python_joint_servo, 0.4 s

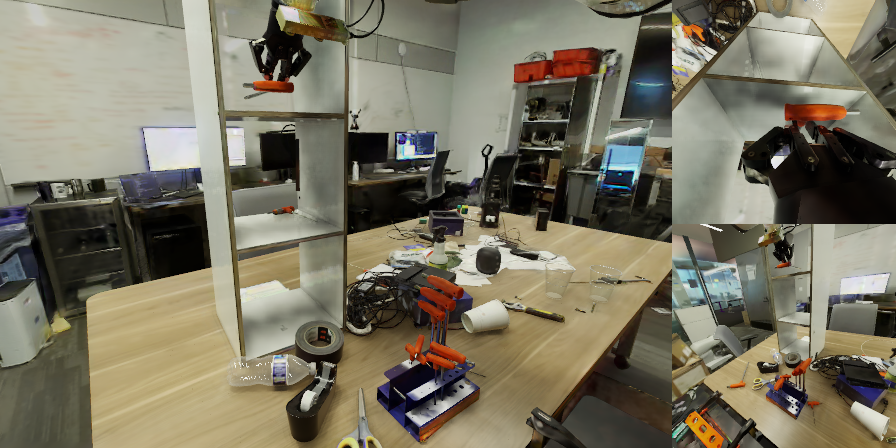R joints 6 22 0 -64 -4 121 7, 795 73 672, 57 0 -82, 0 100 0, 18. Camera 66 412 573, 79 -55 -27, -57 -82 0
arm.servo_j([0.105, 0.380, 0.001, -1.126, -0.069, 2.120, 0.122])
arm.gripper.move(0.018)

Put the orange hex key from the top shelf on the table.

arm.servo_j([0.111, 0.294, 0.007, -1.228, -0.071, 2.142, 0.130])
arm.gripper.move(0.000)
